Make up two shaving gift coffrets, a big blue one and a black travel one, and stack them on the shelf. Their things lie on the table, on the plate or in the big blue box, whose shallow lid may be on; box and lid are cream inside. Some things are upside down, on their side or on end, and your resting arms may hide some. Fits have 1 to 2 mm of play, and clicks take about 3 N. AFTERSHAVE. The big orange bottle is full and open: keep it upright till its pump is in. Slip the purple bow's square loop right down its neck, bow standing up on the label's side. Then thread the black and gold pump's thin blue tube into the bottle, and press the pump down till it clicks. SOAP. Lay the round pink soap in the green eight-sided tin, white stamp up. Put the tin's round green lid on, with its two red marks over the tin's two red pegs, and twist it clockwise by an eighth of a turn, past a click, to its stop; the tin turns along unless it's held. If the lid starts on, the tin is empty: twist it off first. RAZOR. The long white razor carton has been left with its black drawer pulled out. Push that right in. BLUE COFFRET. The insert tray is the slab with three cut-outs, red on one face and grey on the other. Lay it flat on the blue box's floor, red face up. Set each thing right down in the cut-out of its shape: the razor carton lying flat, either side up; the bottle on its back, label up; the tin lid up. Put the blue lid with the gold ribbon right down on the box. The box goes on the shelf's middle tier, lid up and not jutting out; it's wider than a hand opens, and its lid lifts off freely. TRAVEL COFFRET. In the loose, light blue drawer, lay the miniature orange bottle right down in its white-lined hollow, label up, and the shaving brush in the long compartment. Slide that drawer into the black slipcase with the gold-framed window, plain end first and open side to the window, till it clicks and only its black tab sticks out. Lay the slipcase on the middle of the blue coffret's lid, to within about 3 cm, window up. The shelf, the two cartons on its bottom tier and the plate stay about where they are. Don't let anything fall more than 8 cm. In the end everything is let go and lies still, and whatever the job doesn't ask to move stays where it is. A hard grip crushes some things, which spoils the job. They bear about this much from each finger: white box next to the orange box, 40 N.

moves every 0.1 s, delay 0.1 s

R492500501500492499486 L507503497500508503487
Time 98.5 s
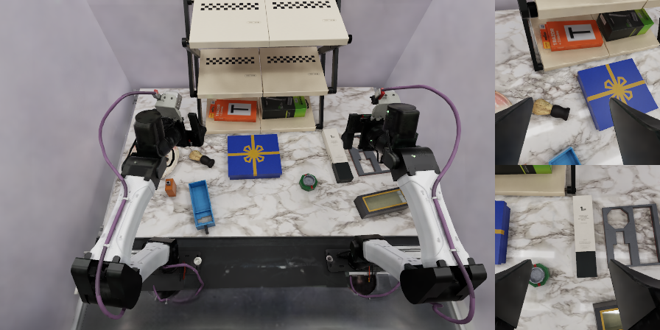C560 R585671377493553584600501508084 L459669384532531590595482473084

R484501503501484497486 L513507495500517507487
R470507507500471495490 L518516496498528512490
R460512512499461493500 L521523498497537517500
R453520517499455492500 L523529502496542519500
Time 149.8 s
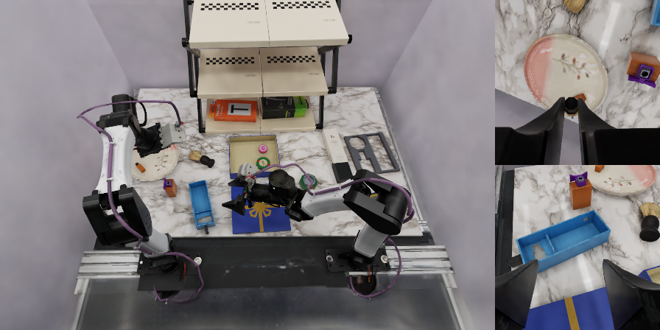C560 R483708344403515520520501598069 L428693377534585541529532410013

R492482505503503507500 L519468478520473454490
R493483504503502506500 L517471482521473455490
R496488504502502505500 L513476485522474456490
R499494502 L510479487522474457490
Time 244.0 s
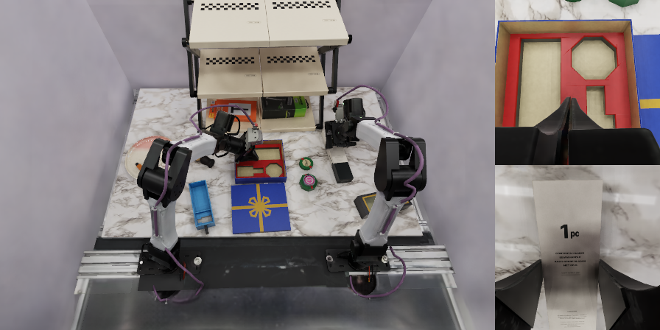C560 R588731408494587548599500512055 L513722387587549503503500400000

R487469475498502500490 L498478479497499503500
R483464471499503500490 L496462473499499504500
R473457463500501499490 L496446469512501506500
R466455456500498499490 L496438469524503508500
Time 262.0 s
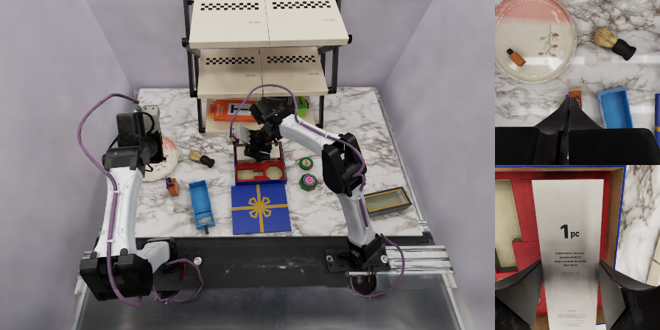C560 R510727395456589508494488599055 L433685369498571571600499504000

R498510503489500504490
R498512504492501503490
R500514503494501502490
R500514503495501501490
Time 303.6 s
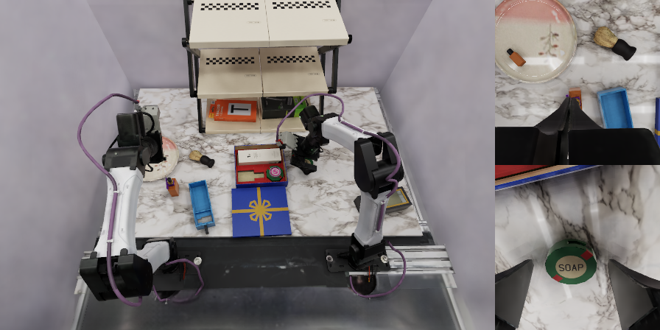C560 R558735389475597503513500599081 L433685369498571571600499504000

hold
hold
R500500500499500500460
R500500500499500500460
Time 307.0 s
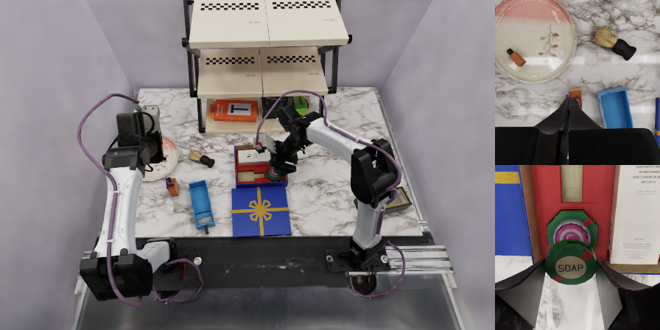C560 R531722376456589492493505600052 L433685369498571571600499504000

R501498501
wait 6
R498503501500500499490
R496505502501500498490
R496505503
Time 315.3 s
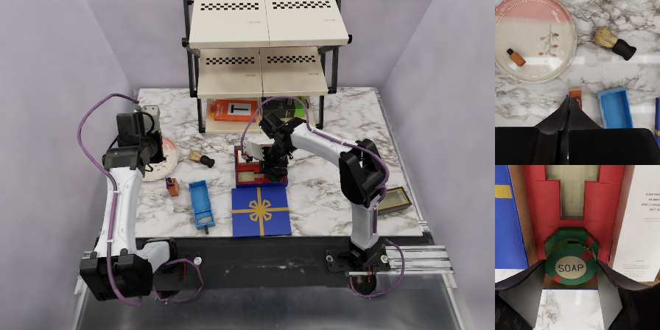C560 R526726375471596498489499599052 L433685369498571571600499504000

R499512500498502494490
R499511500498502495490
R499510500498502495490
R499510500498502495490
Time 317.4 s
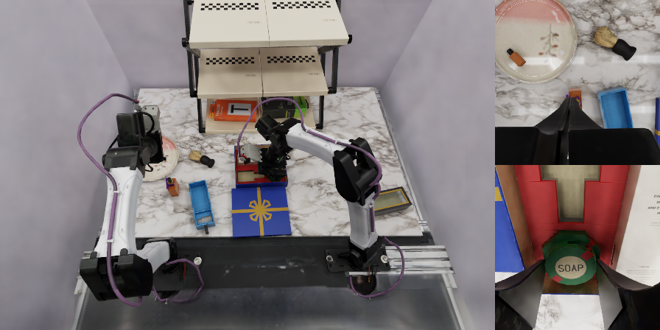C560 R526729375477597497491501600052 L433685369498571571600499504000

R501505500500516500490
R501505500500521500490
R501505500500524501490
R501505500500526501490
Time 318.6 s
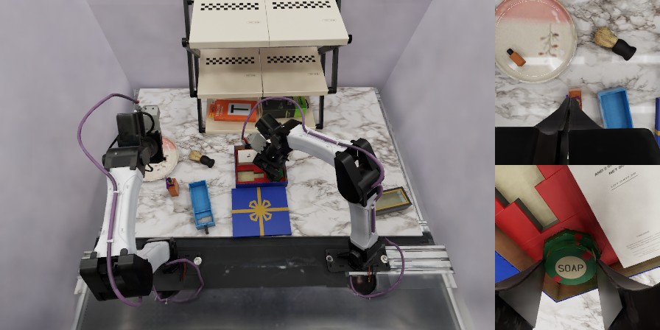C560 R526729376480597510547501588052 L433685369498571571600499504000

R502505499501529501490
R502505499501528501490
R502505499500525501490
R502505499501522501490
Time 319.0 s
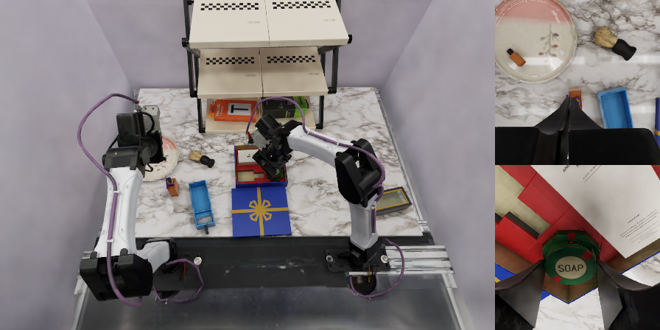C560 R526729376483597515567501574052 L433685369498571571600499504000

R502505499501516501490
R502505499501512501490
R502505498500509501490
R502505498500507501490
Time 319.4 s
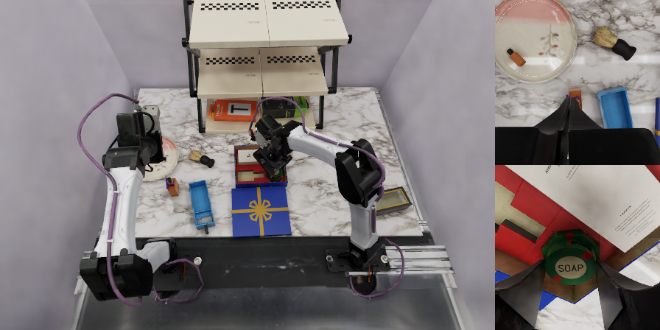C560 R527729376484597517574500567052 L433685369498571571600499504000

R502505498500507501490
R502505498500507501490
R502505498500507501490
R502505498500506501490
R503505498500506500490
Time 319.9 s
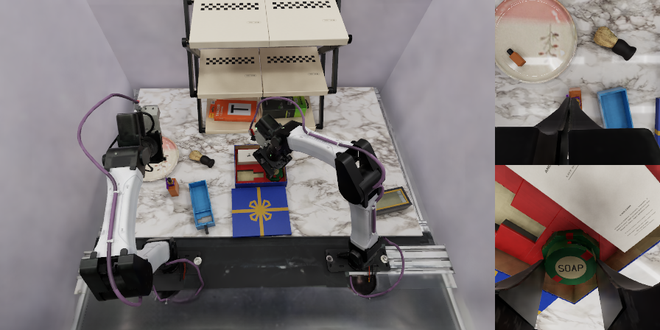C560 R526729377484597517575500566052 L433685369498571571600499504000

R503505498500506500490
R503505498500506500514 L497503494498491498540
R503505498500506500507 L494505487496482496540
R503505497500505500505 L494507484493470492540
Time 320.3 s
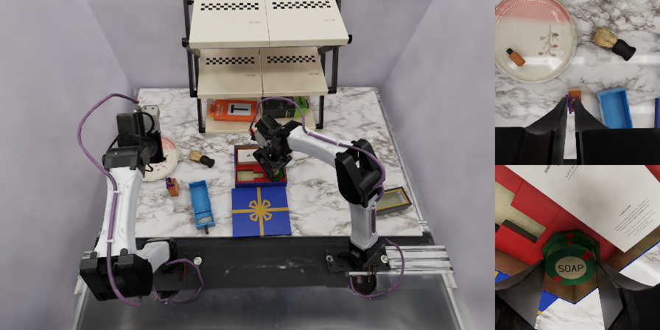C560 R526729376484597517576501565057 L432685369497571570600498506023

R505504497500503499500 L496509481490460489538
R507500496 L498508482489453486534
R509497495498501499500 L498506485488449486521
R510491494497501499500 L497507487488447486500
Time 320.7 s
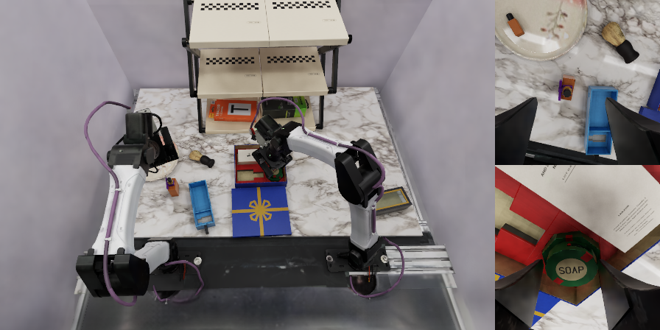C560 R526729377485597519578500563059 L433687365484578561592490537075

R511485493497501498500 L498508486487446486500
R511478494498501499500 L498511485487445486500
R510471495 L499511484487445486500
R507468500501500501500 L499513484487446487500
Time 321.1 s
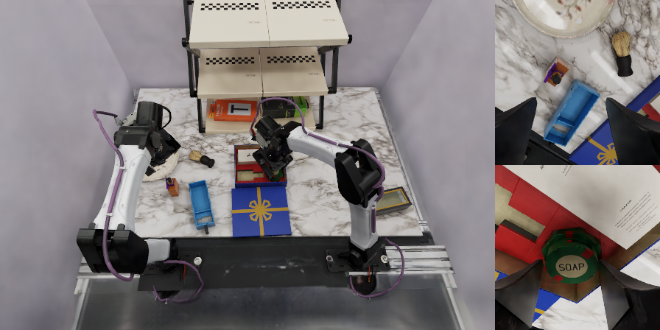C560 R527729375486598516578501563059 L434689364472587540563485576076

R504465504503500502500 L499514484487448488500
R503469506504501502500 L498517490488449488500
R504471505504501502500 L498520495490451488500
R504474505504501503500 L497531498493460490500
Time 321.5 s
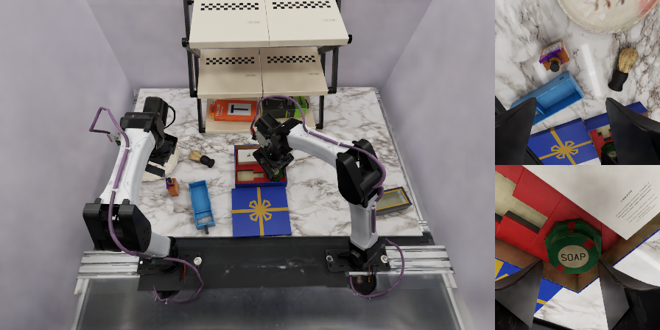C560 R527727375487598514578501563059 L435694364471594518520488597076

R504476504504501502500 L498541499495470493500
R504476505504500503500 L499548490494482496500
R504476505504501503500 L499553484492490498500
R504477505504501503500 L498544484492494499500
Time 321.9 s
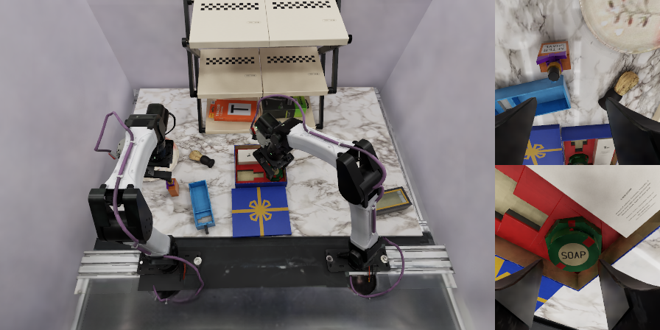C560 R527726374487598514578501563059 L434705363474596506493492599076

R502480506504500502500 L497534487494496499500
R501489504 L497521491495497499500
L497515491495497499500
R502506498 L498510490495498500500
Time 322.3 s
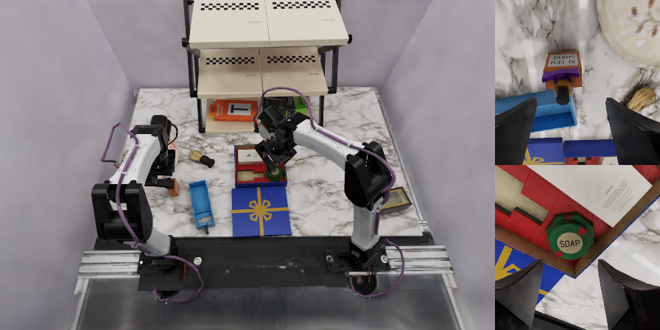C560 R528719376483597519578501562059 L434714361475597502490495599076

R502507498 L499508489494498500500
R501507498 L499508487494498500500
R501507498 L499507487494498500500
R501507498 L499507487494498500500
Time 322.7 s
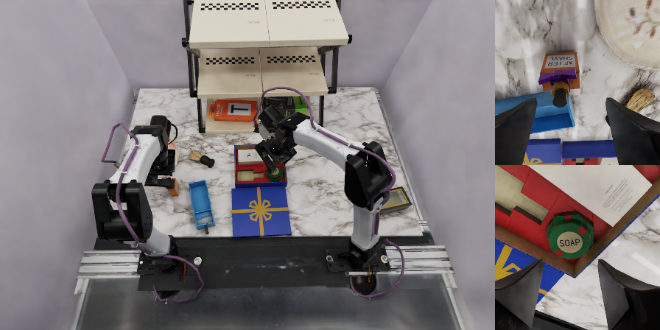C560 R528719376483597519578501562059 L434715362475597503490494599076

R501507498 L499506488494498500500
R501506498 L499504490495499500500
R501506498 L499502493496499500500
R501506498 L499501495
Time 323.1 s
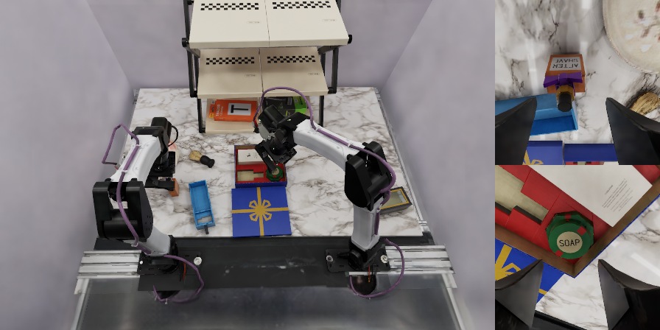C560 R528719376484597519578501563059 L434716360475597500489497599076

R500506499 L499500497
R500505500
R500504500
R500503501
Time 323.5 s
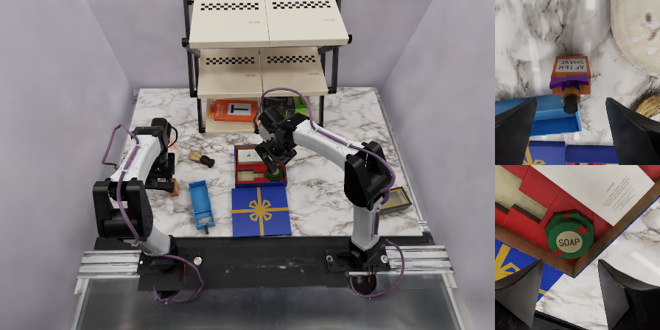C560 R528720376484597518578501563059 L434717359475597497488500599076

hold
hold
hold
hold
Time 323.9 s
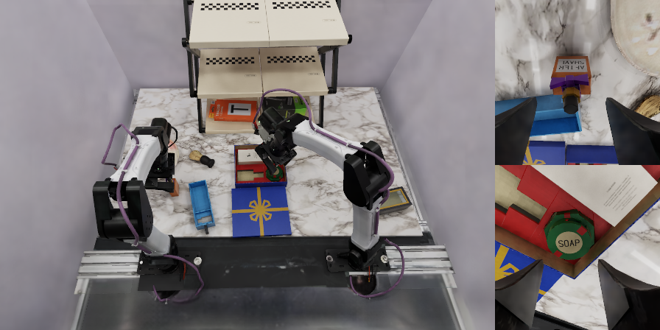C560 R528720376485597517578501563059 L434717359475597497488500599076

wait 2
L500504505503501500500
L499509510505501500500
L498519507504501500500
L497525505503500500500
L497526502501500500500
L498524501500501500500
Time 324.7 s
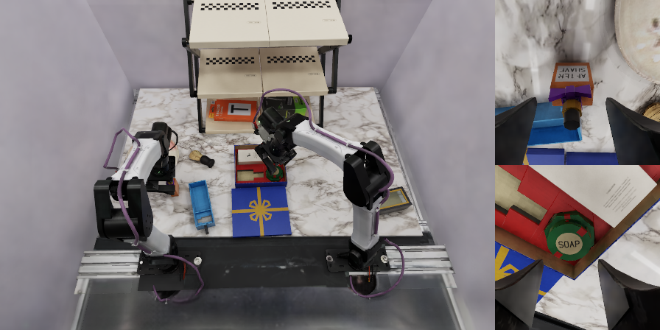C560 R528720376484597517578501563059 L433722358475597497487500599076

L499517502
L499511502
L499505503
L500502504
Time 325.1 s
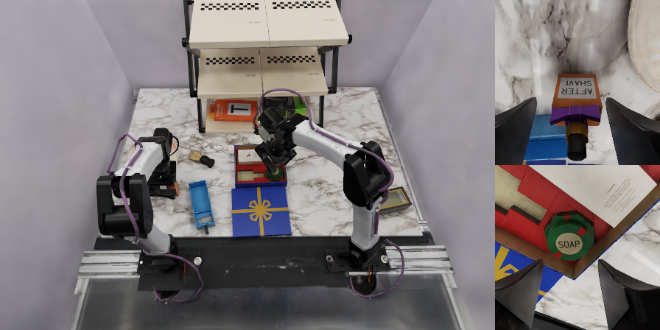C560 R528720376484597517578501563059 L433727357475597496487501599076

L500501504
L500501503
L500501502
hold
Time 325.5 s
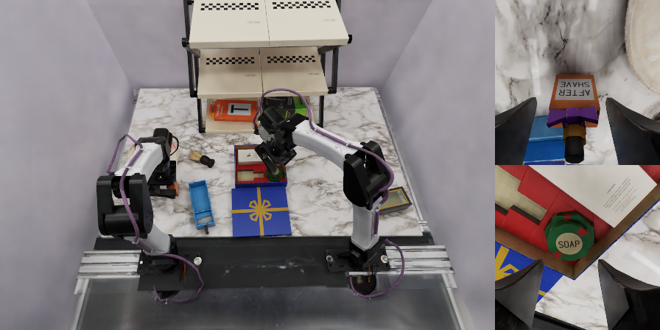C560 R528720376484597517578501563059 L433727358475597497487500599076

hold
hold
hold
hold
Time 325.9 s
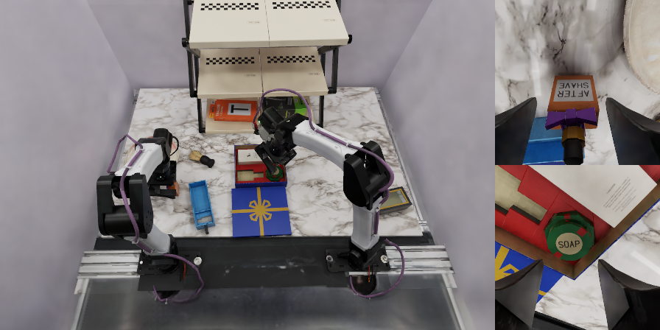C560 R528720376484597517578501563059 L433728358475597498488499599076

hold
hold
R502496501501502500505 L500499500499500500460
R505494502503504501505 L500499500500500500460
R518483501506508501500 L500499500500500500467
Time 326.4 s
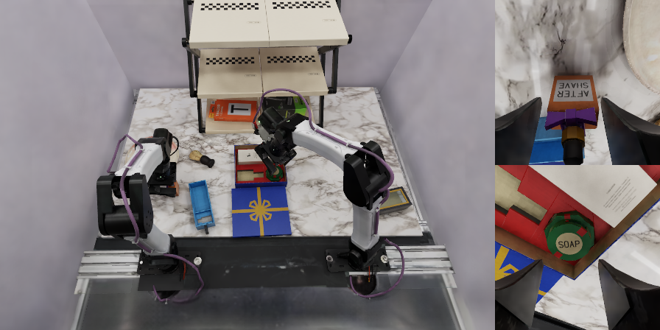C560 R528720376485597517578501563061 L433728358475597498488499599055

R530473500509511502500 L500499500499500500486
R549456497513516504500 L500499500499499500486
R560441498517519507500 L500499500499499500486
R568435498521521508500 L500498498
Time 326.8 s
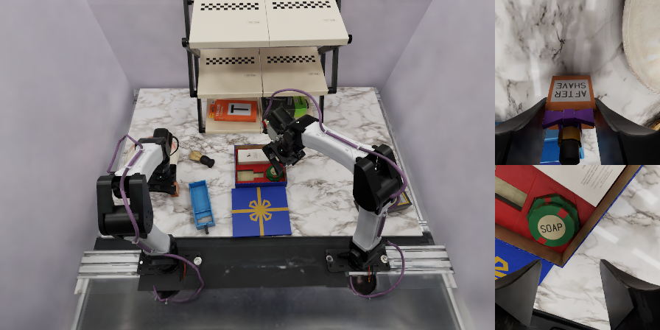C560 R537716375486596523582498557063 L433728358475597498488499599046

R572438498521521508500 L500498496498500500490
R574448496521521508500 L499489494498503503490
R575455496520521508500 L497480493498506506490
R577462494520523509500 L502461496502515512490
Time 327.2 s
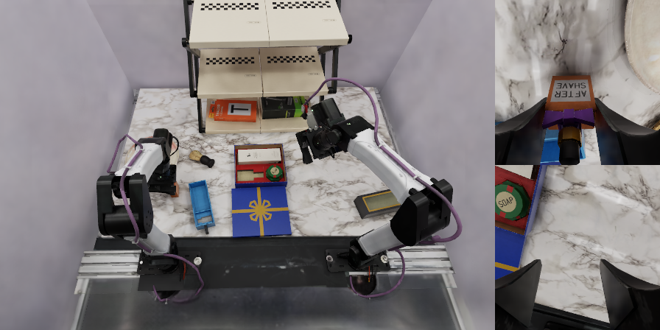C560 R560697374485588546593496537063 L433728357475597496489501599046

R577465493520524509500 L505443504508524519490
R555476485508528513500 L517430512515533524490
R532486478497531517500 L523427515518536527490
R479490485484523523500 L531432516518538528490
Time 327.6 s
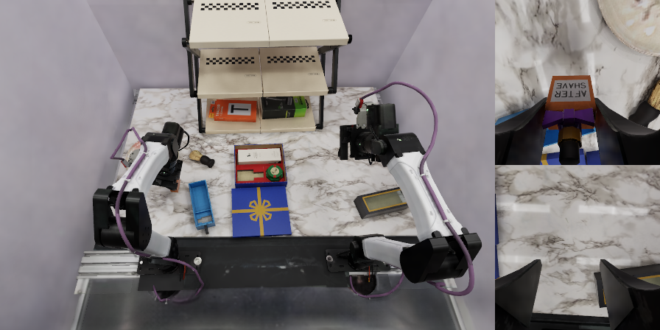C560 R585687371496578562600500506063 L438714358463592512514493599046

R439486492475517528500 L536437517518538529490
R412479502472513531500 L544443521520539530490
R401480501469512533500 L550445523522540529490
R404484495466514532500 L557449525524541528490
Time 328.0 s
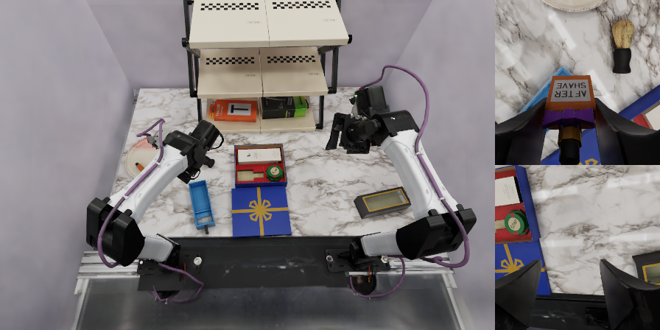C560 R569683373485587547597521492063 L454698362456578544557487581046

R405483493464515532500 L563451529525541527490
R407483496465514530500 L569455531527541526490
R408483499466513530500 L575458532528541525490
R424490501473510524500 L575462529528539522490
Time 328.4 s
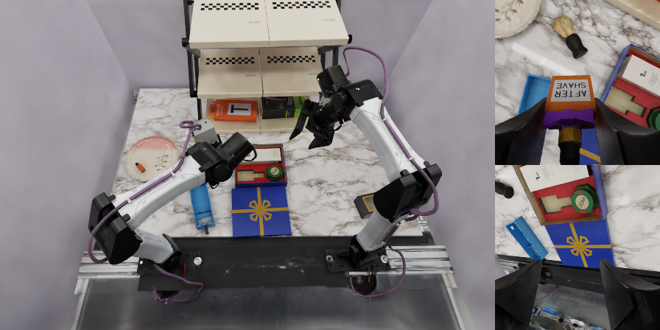C560 R540679377463590523587542474063 L474688365468559574590495543046

R439496503480507518500 L571468525527538521490
R462502497486505511500 L565475520526536521490
R476503494491504507500 L563475517526536520490
R486501492494503505500 L561477514526537519490
